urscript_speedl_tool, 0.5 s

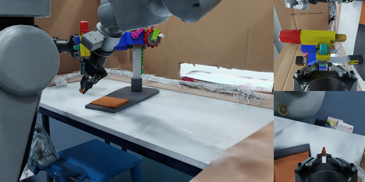R -173 221 897, -41 81 41, -73 -56 38, 11. L -128 91 1055, 99 0 -17, 1 100 4, 20. Camera 272, 0 24 97, 100 -1 0

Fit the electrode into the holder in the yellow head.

speedl(in_tool([-0.086, 0.078, 0.022, -0.04, 0.38, 1.88]), a=5) # right
rq_move(255) # right
speedl(in_tool([0.000, 0.000, 0.000, 0.00, 0.00, 0.00]), a=5) # left
rq_move(255) # left
